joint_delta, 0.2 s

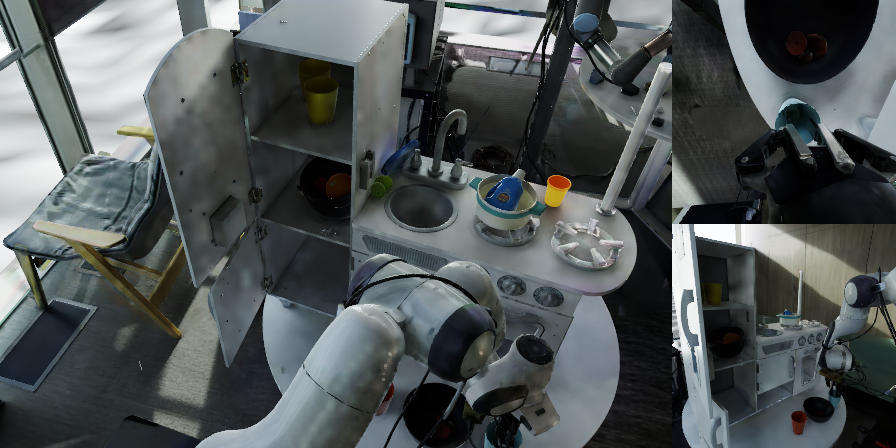R joints -20 48 -11 -114 23 164 38, 479 -320 -367, 1 -1 -100, 100 3 1, 33. Camera -215 -183 853, 68 26 -69, 36 -93 0

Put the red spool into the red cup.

R522424475453486464501501
